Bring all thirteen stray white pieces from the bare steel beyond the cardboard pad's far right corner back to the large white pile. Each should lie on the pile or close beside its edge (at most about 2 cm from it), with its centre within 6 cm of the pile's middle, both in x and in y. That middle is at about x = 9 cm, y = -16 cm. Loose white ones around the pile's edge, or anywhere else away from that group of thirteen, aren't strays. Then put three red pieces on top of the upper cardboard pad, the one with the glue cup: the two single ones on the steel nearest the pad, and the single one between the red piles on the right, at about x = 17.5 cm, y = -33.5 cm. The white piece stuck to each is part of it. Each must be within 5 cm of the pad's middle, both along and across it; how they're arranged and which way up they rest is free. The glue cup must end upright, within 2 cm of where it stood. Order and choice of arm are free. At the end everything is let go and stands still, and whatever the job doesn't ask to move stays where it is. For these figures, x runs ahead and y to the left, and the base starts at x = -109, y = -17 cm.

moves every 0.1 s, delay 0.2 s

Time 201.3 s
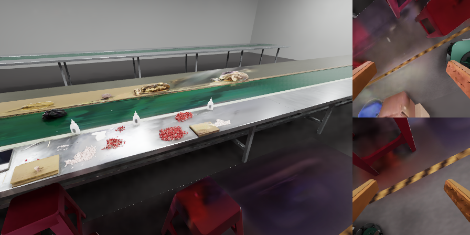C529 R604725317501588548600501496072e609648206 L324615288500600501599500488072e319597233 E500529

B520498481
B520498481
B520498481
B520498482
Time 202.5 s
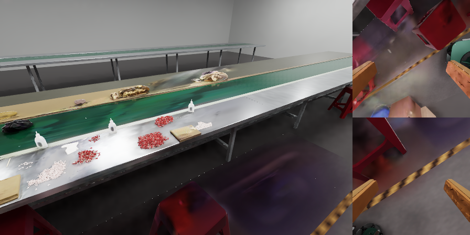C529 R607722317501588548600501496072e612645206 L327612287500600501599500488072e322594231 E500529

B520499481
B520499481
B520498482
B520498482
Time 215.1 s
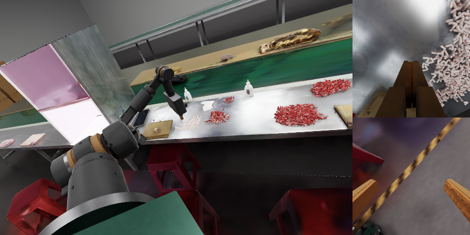C534 R616720187542588523546501411072e523643128 L455632438500600499545499411000e403591393 E563549

L478496561500495500500
L482497549501496501500
L487497536501497500500
L496500518
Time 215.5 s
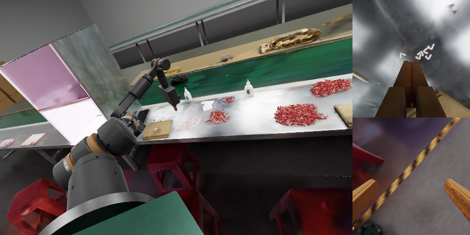C534 R616720187542588523546501411072e523643128 L447630462499600500551500414000e406581399 E563549

L500502504
L502505498
L502506497
L501504498
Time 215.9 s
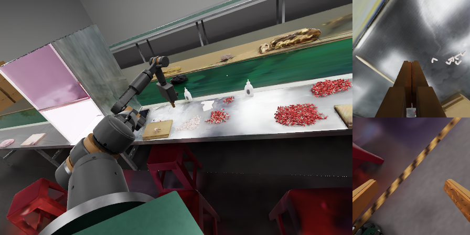C534 R616720187542588523546501411072e523643128 L446631466500600500551500414000e408577401 E563549

hold
hold
hold
hold
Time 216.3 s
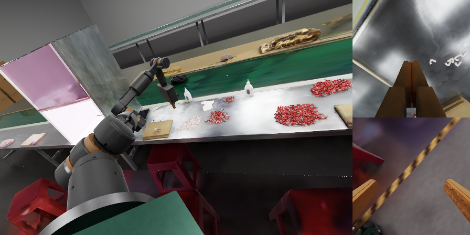C534 R616720187542588523546501411072e523643128 L446632465500600500551500414000e408578401 E563549

hold
L501502501
L502503501
L502506500
L502510500
L503508497
L504505494
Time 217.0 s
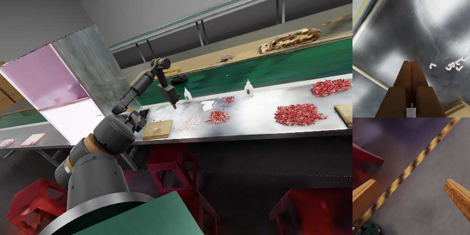C534 R616720187542588523546501411072e523643128 L447634466501600500551500414000e408579400 E563549

L507503488
L510501483
L512501480
L513501478
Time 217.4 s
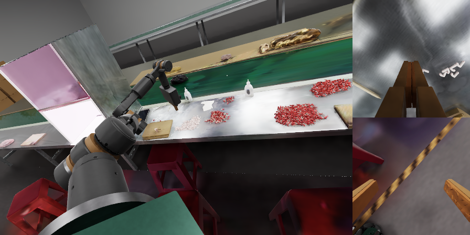C534 R616720187542588523546501411072e523643128 L450635462500600500552500414000e408582399 E563549

L513501477
L514501477
L514501477
L514501477
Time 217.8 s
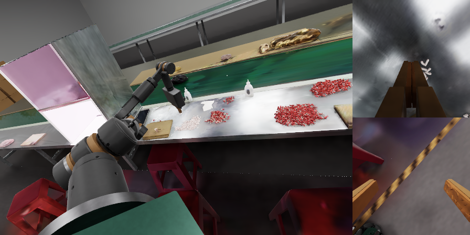C534 R616720187542588523546501411072e523643128 L456635452501600500552500414000e407587397 E563549

L514501477
L514501476
L513501478
L512501480
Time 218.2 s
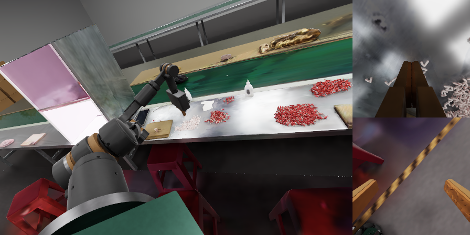C534 R616720187542588523546501411072e523643128 L462635442501600500552500414000e407591395 E563549

L508501486
L505501492
L502500496
hold
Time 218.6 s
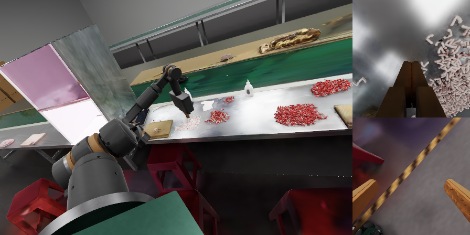C534 R616720187542588523546501411072e523643128 L465635436501600501552500414000e407594394 E563549

hold
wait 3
L500496500
L500491500
L497484505
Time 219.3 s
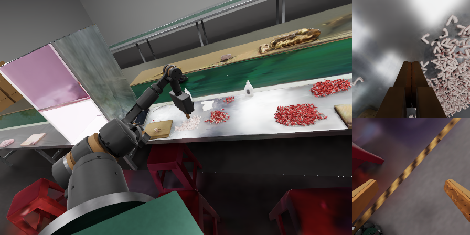C534 R616720187542588523546501411072e523643128 L465635435500600500552500414000e408593394 E563549

L493478510500501500500
L481482525500505500500
L471490538500508500500
L471497536500507501500
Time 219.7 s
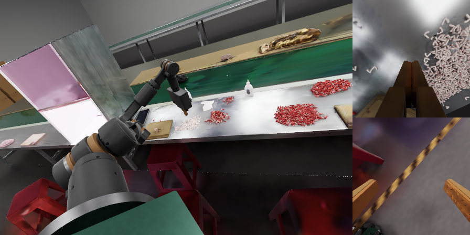C534 R616720187542588523546501411072e523643128 L462628440500600499548499412000e407589396 E563549

L476501531500506501500
L487506516500503500500
L496509503
L500509498
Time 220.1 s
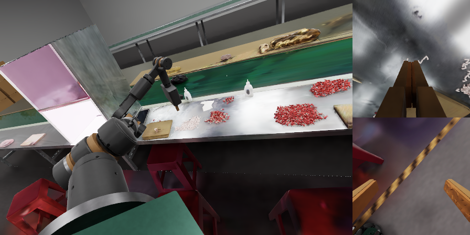C534 R616720187542588523546501411072e523643128 L451628453499600500540500409000e405584397 E563549

L501508497
L500505498
hold
hold
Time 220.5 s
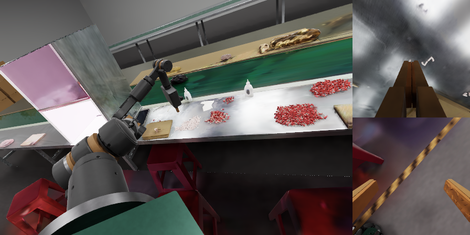C534 R616720187542588523546501411072e523643128 L452631452500600499540499408000e405585397 E563549

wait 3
L502502501500502500500
L503504502500503500500
L503507501500503500500
L503510501500503500500
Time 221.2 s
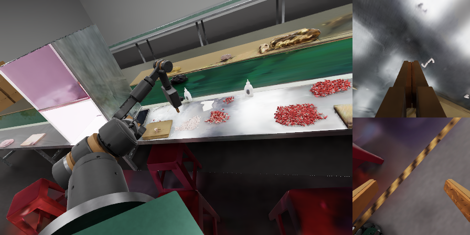C534 R616720187542588523546501411072e523643128 L452632452500600499538499408000e405585397 E563549

L503509497
L503506493
L505503487
L506501482
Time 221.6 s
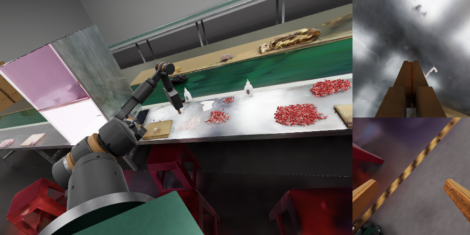C534 R616720187542588523546501411072e523643128 L454635452500600500536500407000e405587396 E563549

L508501478
L509501475
L509501477
L508501479
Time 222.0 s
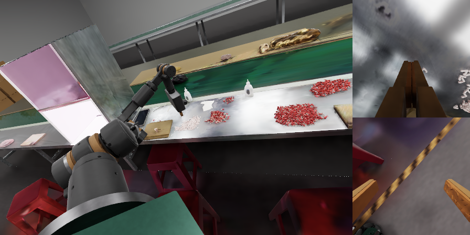C534 R616720187542588523546501411072e523643128 L457635443500600500536500407000e404591394 E563549

L505501486
L503502492
L501501497
hold
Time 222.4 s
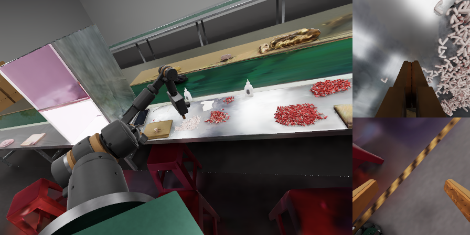C534 R616720187542588523546501411072e523643128 L460635437500600501536500407000e404594393 E563549

hold
hold
L500496500
L500491500
L497484505
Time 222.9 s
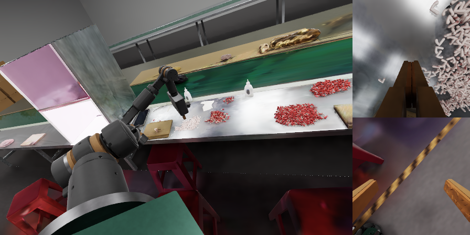C534 R616720187542588523546501411072e523643128 L460635436500600500536500407000e404593393 E563549

L493478510501502500500
L485483524501506500500
L477491535500508500500
L480499528500505500500
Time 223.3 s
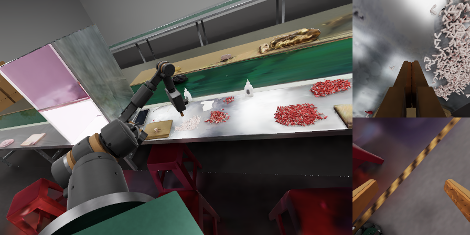C534 R616720187542588523546501411072e523643128 L456629440500600499531499405000e404590394 E563549

L487504519500503500500
L494508507
L499510499
L501508497
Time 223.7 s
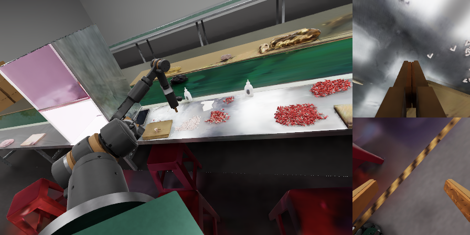C534 R616720187542588523546501411072e523643128 L450630449500600499526500403000e403586396 E563549

L500504497
hold
hold
hold
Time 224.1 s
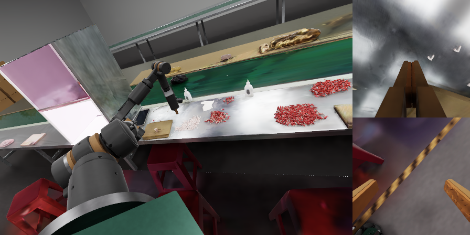C534 R616720187542588523546501411072e523643128 L450632448500600499525499403000e402587395 E563549

hold
L500500500501496500500
L500500500501493500500
L499503500500487500500
L498504501500480500500
L499507500500485500500
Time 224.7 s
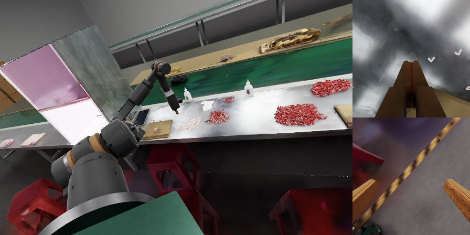C534 R616720187542588523546501411072e523643128 L450632448500600501537501407000e402589394 E563549

L500510499500492500500
L502509496500496500500
L504506493
L507502488
